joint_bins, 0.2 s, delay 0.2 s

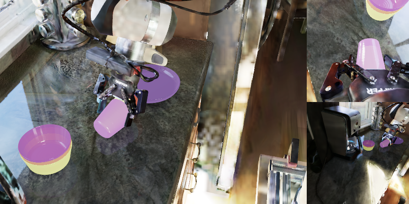R joints -9 16 -21 -127 45 128 47, 494 -173 234, 16 45 -88, 94 -34 0, 88. Camera 188 518 883, 22 -76 -62, -96 -28 0

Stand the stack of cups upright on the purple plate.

129 128 128 128 127 130 129 127
